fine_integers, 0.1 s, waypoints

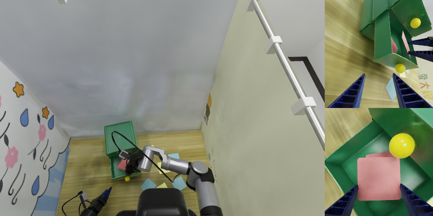R 359 172 145, 12 52 -85, 89 -43 -13, 76. L 221 291 125, 83 -34 -44, 13 -64 76, 52. Camera 67 -22 1368, 49 -2 -87, -3 -100 0
35903,17164,14536,-23092,-13825,-5407,7570,22126,29067,12497,21068,6608,10594,5166

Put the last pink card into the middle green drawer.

36734,18138,12936,-23184,-13696,-5465,7056,22205,29071,12567,21021,6668,10595,5222
